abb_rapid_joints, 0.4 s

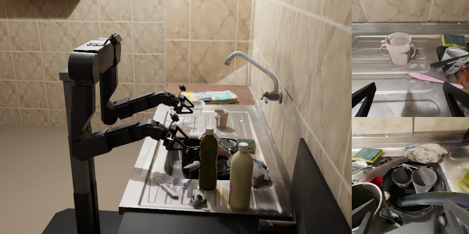R joints 2 4 -1 -112 -6 0 43, 438 -221 101, 92 2 -40, 1 -100 -2, 99. L joints -2 -4 2 112 5 0 -42, 442 219 109, 93 -2 -37, -1 -100 2, 99. Camera 536 -1773 789, -8 94 -34, 100 9 0
T_ROB_R: MoveAbsJ [2.4,4.2,-0.7,-111.9,-5.6,-0.1,42.9], vmax, fine, tool0;
T_ROB_R: g_MoveTo 99.4;
T_ROB_L: MoveAbsJ [-2.3,-4.0,1.9,112.4,5.3,0.2,-42.0], vmax, fine, tool0;
T_ROB_L: g_MoveTo 99.3;

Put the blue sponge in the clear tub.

T_ROB_L: MoveAbsJ [-6.3,-0.8,1.8,117.7,4.1,3.7,-50.1], vmax, fine, tool0;
T_ROB_L: g_MoveTo 65.9;
